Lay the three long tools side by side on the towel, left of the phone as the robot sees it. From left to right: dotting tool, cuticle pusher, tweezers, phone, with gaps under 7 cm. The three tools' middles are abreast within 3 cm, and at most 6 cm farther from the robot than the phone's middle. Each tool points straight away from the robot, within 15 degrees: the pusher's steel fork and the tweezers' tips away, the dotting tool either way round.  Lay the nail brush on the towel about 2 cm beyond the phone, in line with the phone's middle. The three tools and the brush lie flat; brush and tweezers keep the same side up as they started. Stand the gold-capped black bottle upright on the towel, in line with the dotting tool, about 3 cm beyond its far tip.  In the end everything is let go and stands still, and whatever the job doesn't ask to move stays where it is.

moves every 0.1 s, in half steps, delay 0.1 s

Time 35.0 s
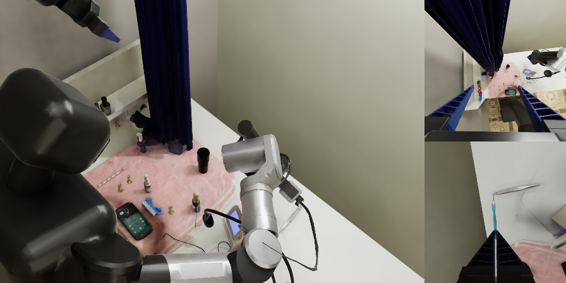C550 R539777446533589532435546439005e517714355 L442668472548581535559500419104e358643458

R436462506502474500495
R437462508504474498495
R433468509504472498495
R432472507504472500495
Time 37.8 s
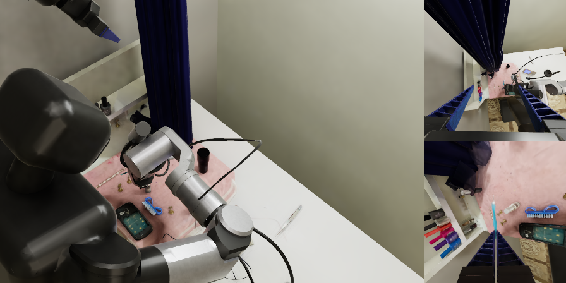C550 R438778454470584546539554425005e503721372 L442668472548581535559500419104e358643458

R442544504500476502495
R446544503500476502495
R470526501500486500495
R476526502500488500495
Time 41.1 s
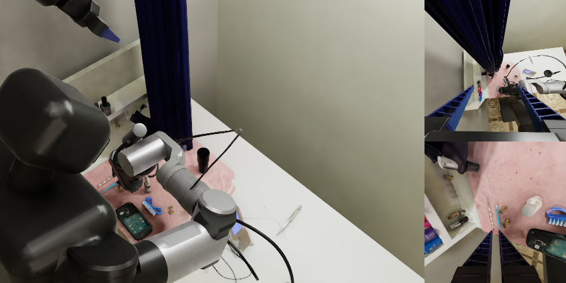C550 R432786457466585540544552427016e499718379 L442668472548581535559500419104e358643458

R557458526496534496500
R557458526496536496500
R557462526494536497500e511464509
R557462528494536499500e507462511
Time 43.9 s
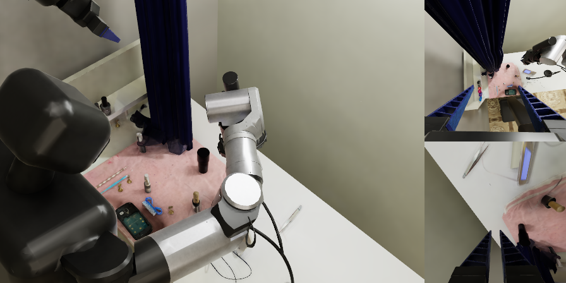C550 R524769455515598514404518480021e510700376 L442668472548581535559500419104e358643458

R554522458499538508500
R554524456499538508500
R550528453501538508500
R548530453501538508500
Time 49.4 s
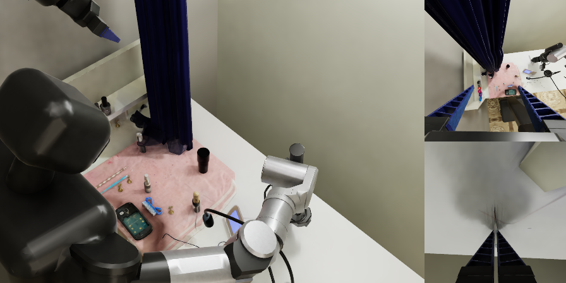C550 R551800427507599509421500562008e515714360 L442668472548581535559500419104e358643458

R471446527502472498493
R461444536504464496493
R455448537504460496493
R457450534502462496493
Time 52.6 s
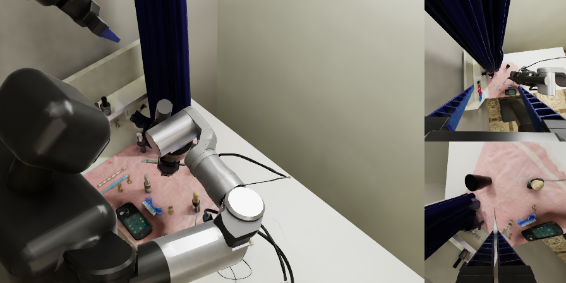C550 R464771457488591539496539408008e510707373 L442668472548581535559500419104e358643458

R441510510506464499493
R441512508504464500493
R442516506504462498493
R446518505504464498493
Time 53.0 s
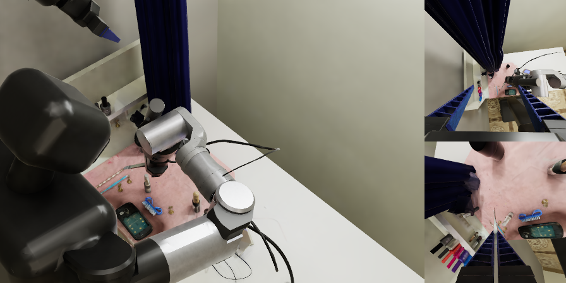C550 R452775458479591536522541411008e505709378 L442668472548581535559500419104e358643458

R454526499502464500493
R457530496500464500493
R465540491500464500493
R469546487498464500493
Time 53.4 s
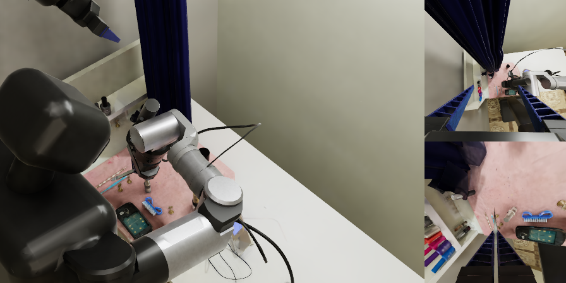C550 R443781456471591530544540420008e500711381 L442668472548581535559500419104e358643458

R482548482496470498493
R490540483498476498493
R495534486498482498493
R495520492498490500493
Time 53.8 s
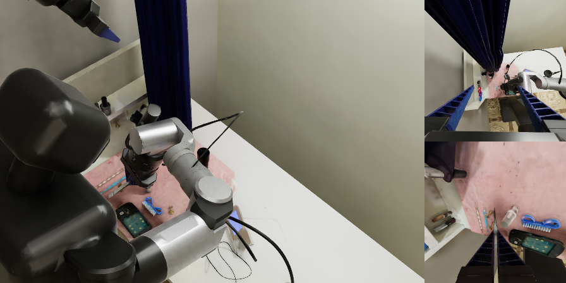C550 R439791452466592520562538431008e496715384 L442668472548581535559500419104e358643458

R498516498500494500493
R502518500
R500516500500498500493e498494504
R500512502e499492506
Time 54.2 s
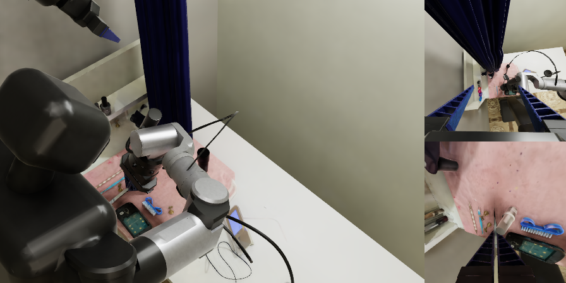C550 R438795450465592518564537433008e494716384 L442668472548581535559500419104e358643458

R504508504502498500493
R500504504
R500504504
R498506504
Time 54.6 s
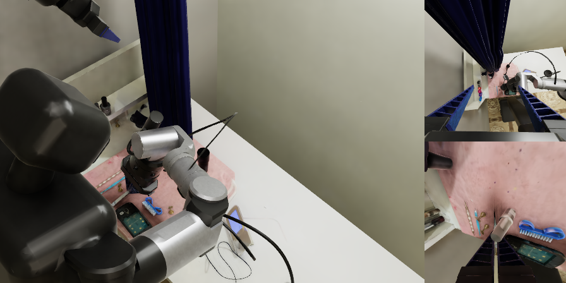C550 R439797450465592518565537434008e494716384 L442668472548581535559500419104e358643458

R500508504
R501506506
R501502506502500500514e499492506
R501498506502500500511e499490506
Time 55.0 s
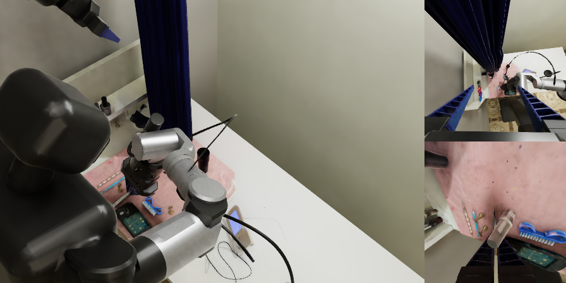C550 R438799450465592517565537434009e493716384 L442668472548581535559500419104e358643458

R503496508502500498508
R503496508
R501496506
R500496504
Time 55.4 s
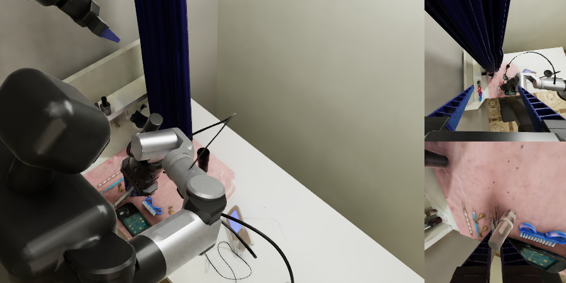C550 R439798451466592518565537434018e494715385 L442668472548581535559500419104e358643458

R500498504
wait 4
R506480497
R512460495
R531450487505504487507
R544452477510508477507
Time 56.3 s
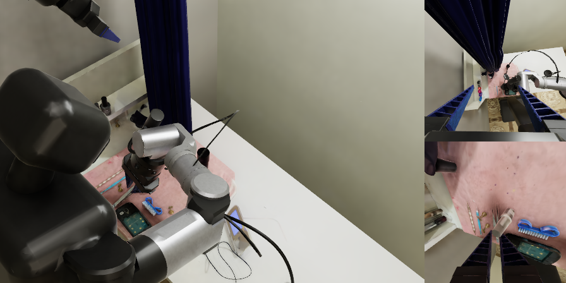C550 R442792450469593520564536432020e497711384 L442668472548581535559500419104e358643458

R547468471513506469511
R547482469513506467507
R547488467513506467506
R551488469513506467500
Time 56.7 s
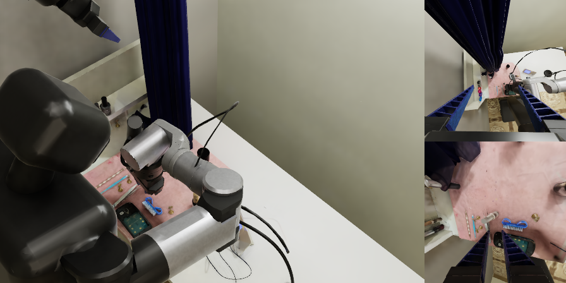C550 R453787446493595531566528430031e504703381 L442668472548581535559500419104e358643458

R551486469513504467500
R553486471513504467500
R553486469513504467500
R553486469511504467500
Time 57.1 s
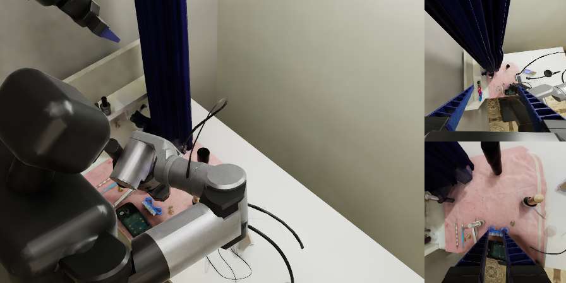C550 R464783441517590540568519429032e506699380 L442668472548581535559500419104e358643458

R555486468511502467500
R552488473513502469500
R532494481508502479500
R524496483504500483500
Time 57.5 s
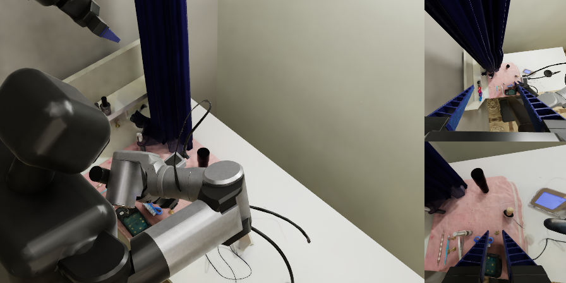C550 R474781436536581547569510429032e506697380 L442668472548581535559500419104e358643458

R531494487508500481500
R530496483506500479500
R519500486503500486500
R516502496505500487500
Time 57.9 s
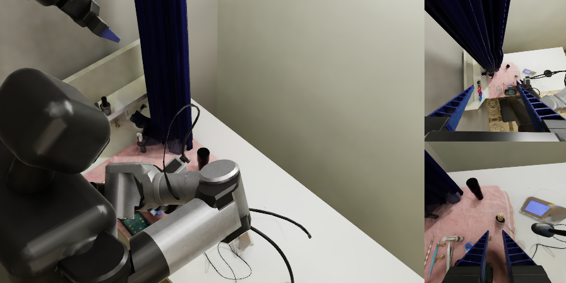C550 R479780434546574550570505429032e505698382 L442668472548581535559500419104e358643458

R516506500505500487500e487498513
R514508499503500490500e487498513
R514504503503500490500
R514504501503500492500
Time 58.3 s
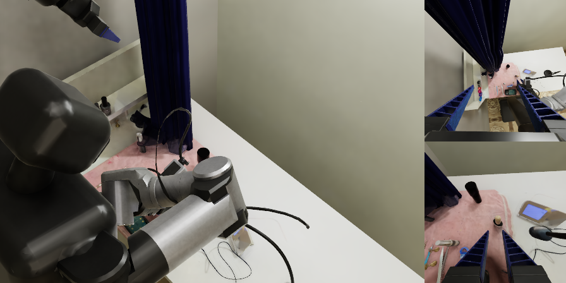C550 R482781434551568552570503429032e503698384 L442668472548581535559500419104e358643458

R512506501503500492500
R512506499501500492500
R510506499501500492500
R508502499
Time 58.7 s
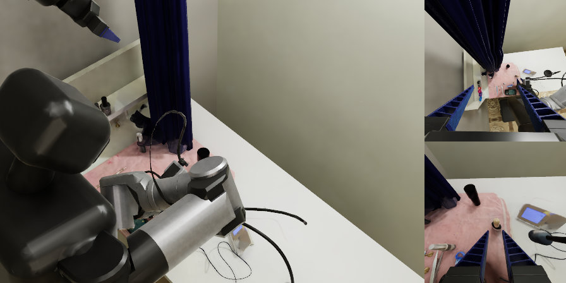C550 R484781435554564554571500429032e501699384 L442668472548581535559500419104e358643458

R504502498
hold
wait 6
R509512509
R516520517
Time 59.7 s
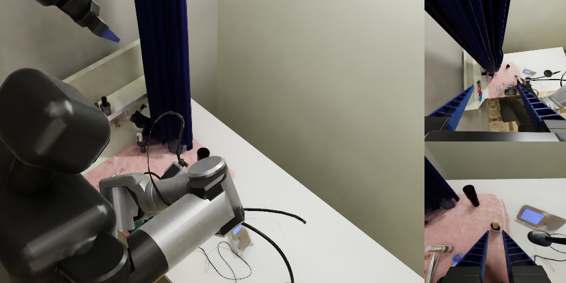C550 R485782436555564554570500429032e501700385 L442668472548581535559500419104e358643458

R518520516
R511512511
R509512509e509520487
R507512509e511524485
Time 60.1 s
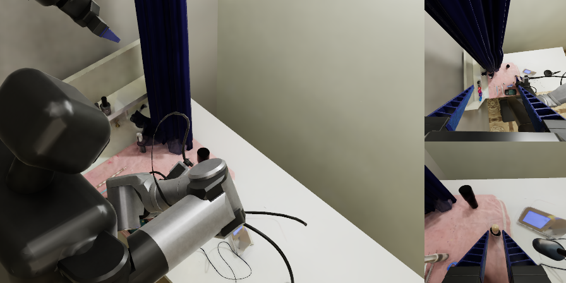C550 R487785438555564554571500429032e502702384 L442668472548581535559500419104e358643458

R509510505
R505506508
R505506508
R503506506e505516489
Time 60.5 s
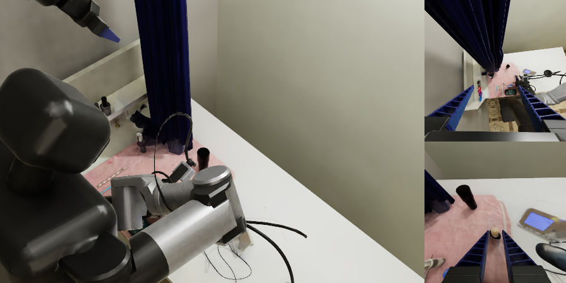C550 R489787440555564554570500428032e503705382 L442668472548581535559500419104e358643458

R503508506e507520487
R505508506
R504504504
R500500502500500500467
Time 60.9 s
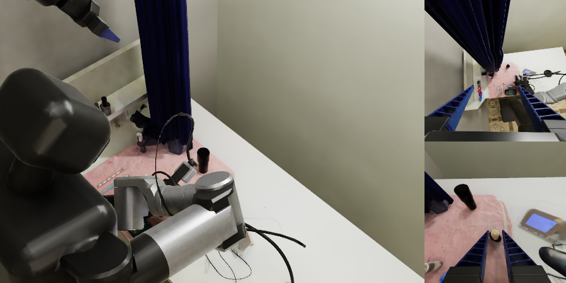C550 R490788440555564554570500429032e503707381 L442668472548581535559500419104e358643458

R498500502500500500467
R498500502500500500481
R498500500500500502484
R498500500500498502484
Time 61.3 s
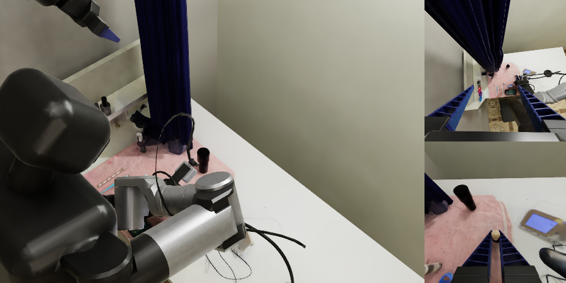C550 R490788440555564554570500428016e503707381 L442668472548581535559500419104e358643458

R498500500500498500484
hold
hold
hold
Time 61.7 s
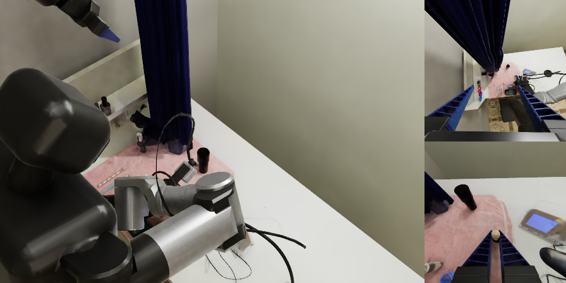C550 R490788440555564554570500429016e503706381 L442668472548581535559500419104e358643458

hold
R489480509500496500490
R478460516498492500490
R459456534502482500490
R450468543504476500490
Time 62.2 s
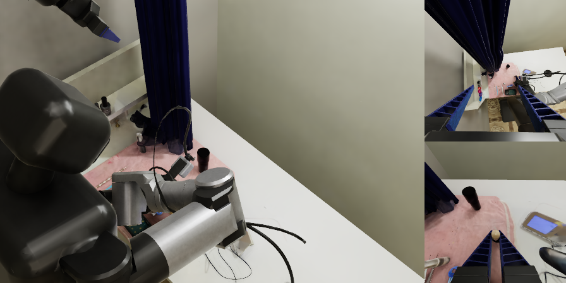C550 R486783444552564557575499433016e503704382 L442668472548581535559500419104e358643458

R445482550504472500490
R447488554504470502490
R449492555502466502490e502504496
R451494553502466502490e505506493
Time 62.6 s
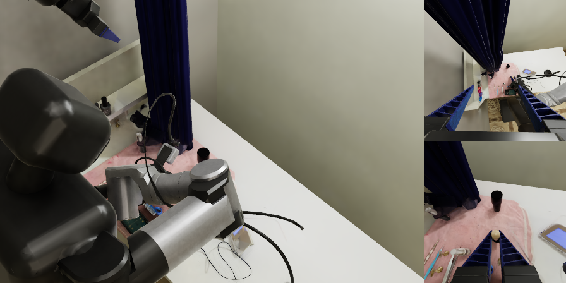C550 R476780453539563567586501450016e501701384 L442668472548581535559500419104e358643458

R453494553500466504490
R453492555498464502490
R455490557496464500490
R453492555496464500490
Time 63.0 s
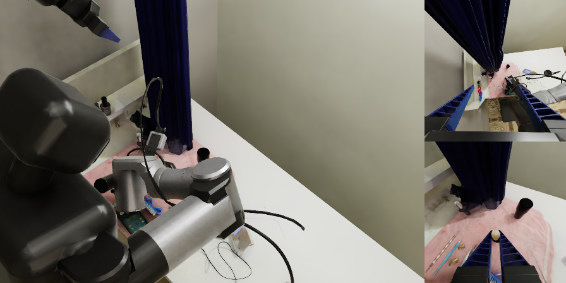C550 R464780464516565574598501478016e501699385 L442668472548581535559500419104e358643458

R451494555498466498490e487494511
R451498553498468498490e483500514
R447504552500470500490
R451506551502470500490
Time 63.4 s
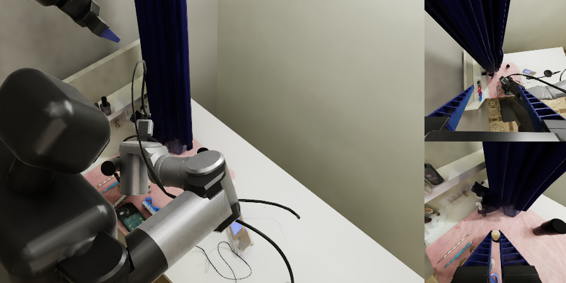C550 R453780475498566575600500503016e499697387 L442668472548581535559500419104e358643458

R473506529502482500490
R481506526502486500490
R471510527502484500490
R473508527504484500490e486522505
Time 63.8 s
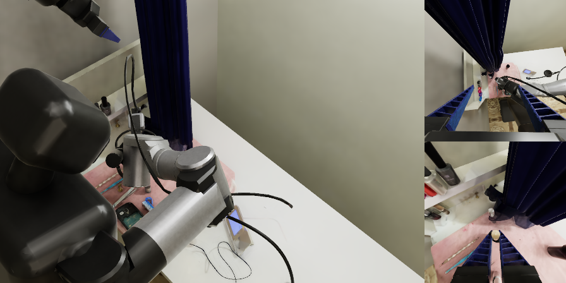C550 R446782481487565574599500517016e495698390 L442668472548581535559500419104e358643458

R482506518502490500490e494522501
R487510511500496504490
R487512511502494502490
R493514509
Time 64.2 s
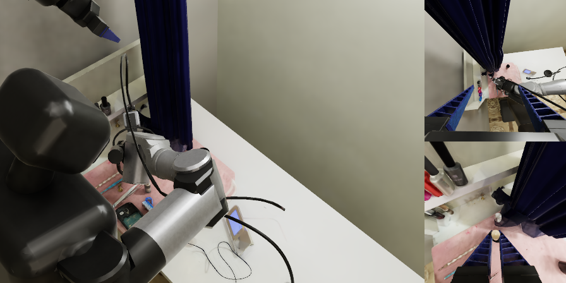C550 R443784484482564575597500523016e493701390 L442668472548581535559500419104e358643458

R492512505500496500490
R492510505
R498510502e500520496
R498510500e501522492
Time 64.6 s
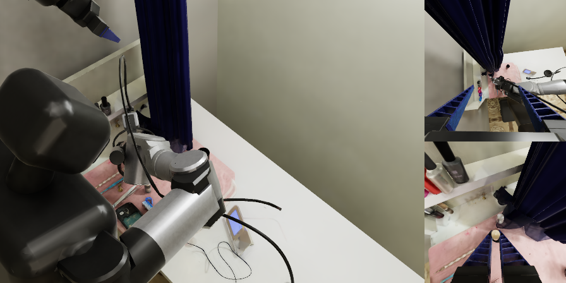C550 R442786485481564574597499526016e492703391 L442668472548581535559500419104e358643458

R500510502
R500508502
R498504502500500502514
R498500500500500502514
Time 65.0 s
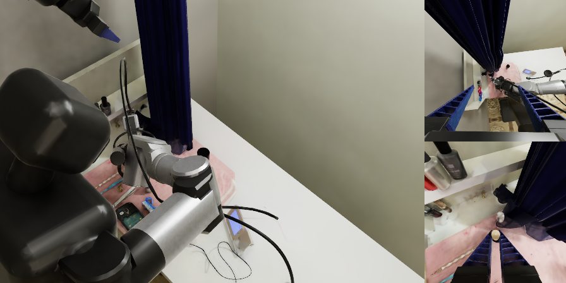C550 R442788485481564574597500525017e492706390 L442668472548581535559500419104e358643458

R500500500500500500512
hold
hold
hold
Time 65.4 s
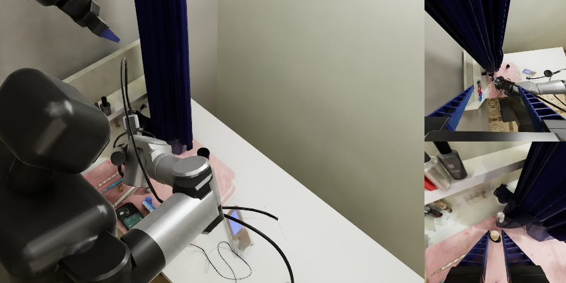C550 R442788485481564574597500525029e493705389 L442668472548581535559500419104e358643458

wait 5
R505486485
R509472469
R525450453498504500500
R536436440494506501500
R548428439490508499500
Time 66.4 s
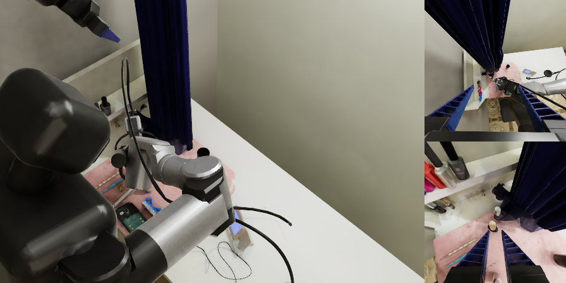C550 R448780475483566573597500523029e500698385 L442668472548581535559500419104e358643458

R554426440488510499500
R559424444490510497500
R559426444490508497500
R556426442490508497500
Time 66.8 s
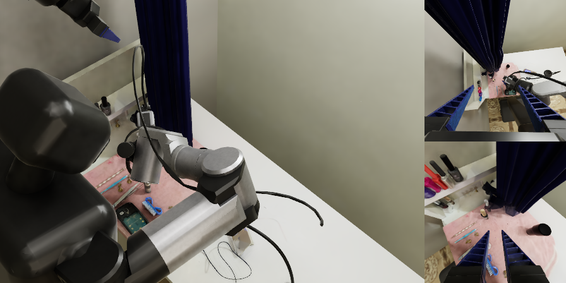C550 R460766463489573567599500515029e509683377 L442668472548581535559500419104e358643458

R558426442490510497500e530430441
R533454467494504499500e518464462
R509482493
hold
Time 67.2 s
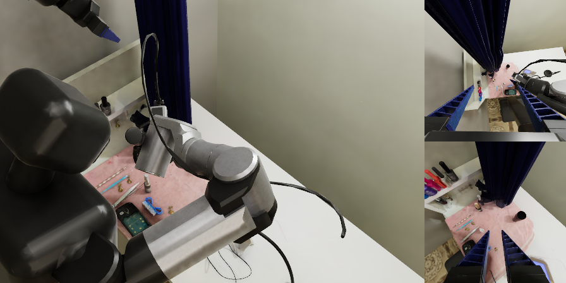C550 R467756455493577564599500512029e513673370 L442668472548581535559500419104e358643458

hold
hold
hold
hold
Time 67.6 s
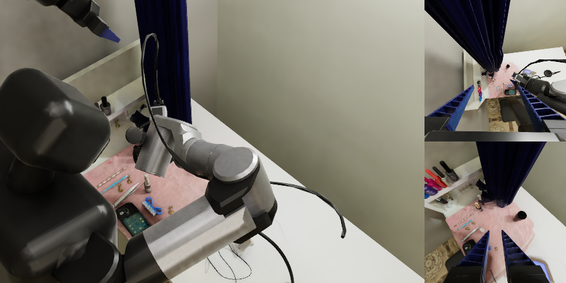C550 R467756455493577564599500512029e513673370 L442668472548581535559500419104e358643458

hold
hold
hold
hold
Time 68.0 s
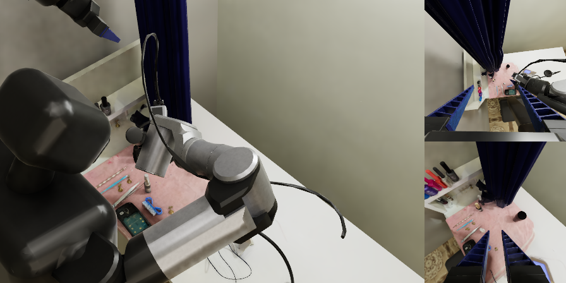C550 R467756456493577564599500512029e514673370 L442668472548581535559500419104e358643458

hold
hold
hold
hold
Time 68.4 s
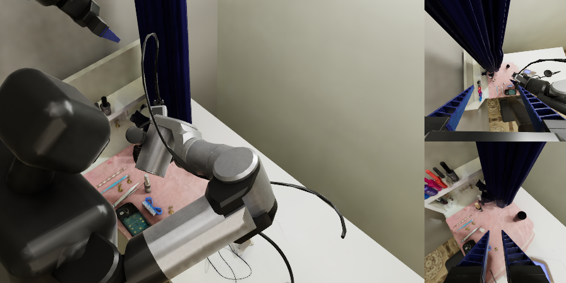C550 R467756456493577564599500512029e514673370 L442668472548581535559500419104e358643458

done
